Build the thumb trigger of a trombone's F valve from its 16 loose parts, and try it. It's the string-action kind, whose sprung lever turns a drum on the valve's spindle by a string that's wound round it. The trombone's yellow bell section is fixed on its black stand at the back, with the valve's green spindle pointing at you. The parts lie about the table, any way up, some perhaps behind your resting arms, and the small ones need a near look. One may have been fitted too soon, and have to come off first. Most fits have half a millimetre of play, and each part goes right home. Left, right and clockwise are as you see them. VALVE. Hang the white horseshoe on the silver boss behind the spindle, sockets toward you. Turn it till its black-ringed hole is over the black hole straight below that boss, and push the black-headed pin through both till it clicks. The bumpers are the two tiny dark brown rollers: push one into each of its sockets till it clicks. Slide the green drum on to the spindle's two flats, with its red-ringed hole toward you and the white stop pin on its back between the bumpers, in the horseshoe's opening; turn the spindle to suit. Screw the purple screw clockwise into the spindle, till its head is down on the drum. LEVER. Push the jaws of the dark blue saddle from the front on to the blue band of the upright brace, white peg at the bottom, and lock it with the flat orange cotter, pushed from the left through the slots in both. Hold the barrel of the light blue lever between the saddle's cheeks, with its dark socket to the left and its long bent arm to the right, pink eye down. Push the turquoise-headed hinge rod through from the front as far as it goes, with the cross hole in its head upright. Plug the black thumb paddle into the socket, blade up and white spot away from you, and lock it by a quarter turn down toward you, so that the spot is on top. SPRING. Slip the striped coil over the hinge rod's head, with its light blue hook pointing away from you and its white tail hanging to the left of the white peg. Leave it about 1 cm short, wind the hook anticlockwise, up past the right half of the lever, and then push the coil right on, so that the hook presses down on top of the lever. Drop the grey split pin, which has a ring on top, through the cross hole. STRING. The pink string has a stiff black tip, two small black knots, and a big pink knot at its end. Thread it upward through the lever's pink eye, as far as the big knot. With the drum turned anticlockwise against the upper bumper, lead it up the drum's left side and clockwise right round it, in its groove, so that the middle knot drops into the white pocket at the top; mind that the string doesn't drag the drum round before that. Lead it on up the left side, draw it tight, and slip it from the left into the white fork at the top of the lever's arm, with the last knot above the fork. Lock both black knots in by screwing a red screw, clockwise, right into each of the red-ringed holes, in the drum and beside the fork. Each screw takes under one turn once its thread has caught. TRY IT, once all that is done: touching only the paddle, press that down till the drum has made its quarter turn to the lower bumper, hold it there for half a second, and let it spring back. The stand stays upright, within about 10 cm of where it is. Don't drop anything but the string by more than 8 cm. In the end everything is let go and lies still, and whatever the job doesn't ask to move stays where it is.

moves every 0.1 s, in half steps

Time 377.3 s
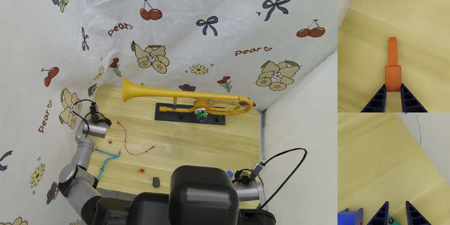C566 R601808299533586538575500434023e589752213 L408822378488587549597500525019e417734286

L502500502500500500481
L500500500500500500481
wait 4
R484494525 L500476500
R467490550 L502454500502502502490
